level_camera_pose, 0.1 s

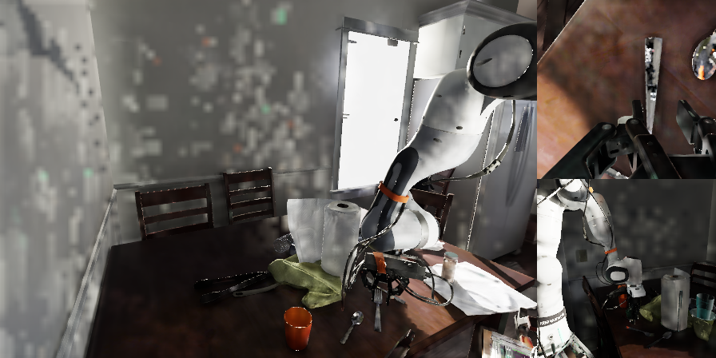R 348 537 691, -1 100 -1, -93 0 38, 38. Camera 604, 0 23 97, 100 -1 0
R587634423499600499407500538038

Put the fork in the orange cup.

R587642423500600499407500538038
